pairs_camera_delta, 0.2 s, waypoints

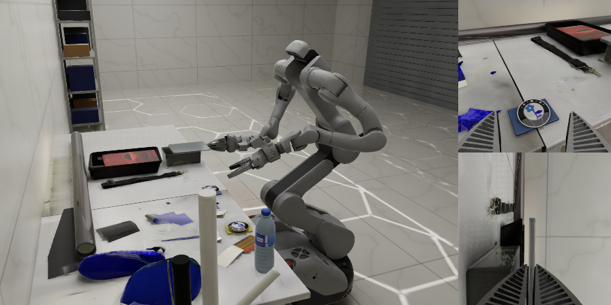R -114 -38 2229, -93 9 -36, 4 -94 -33, 7. L 10 88 1875, -87 43 23, 8 -34 94, 89. Camera 831, 0 -94 -34

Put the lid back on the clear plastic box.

R: position x=-6 y=-6 z=+16 rotation rx=+0.0 ry=+0.3 rz=+0.3 grip=-7 | L: position x=+0 y=+0 z=+0 rotation rx=+0.0 ry=+0.0 rz=+0.1 grip=+2
